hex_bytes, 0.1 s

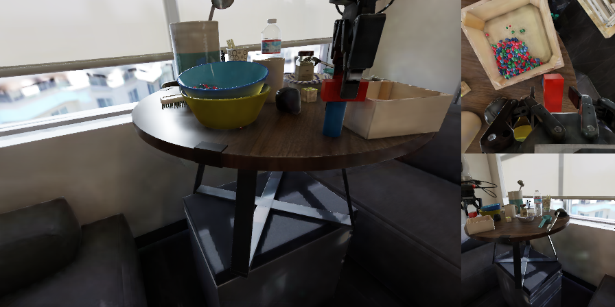R 173 85 359, 1 100 0, -20 0 -98, 64. Camera 162, -2 47 88, 100 5 0

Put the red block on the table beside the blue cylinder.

8087FF7FA8057F97FBBA9
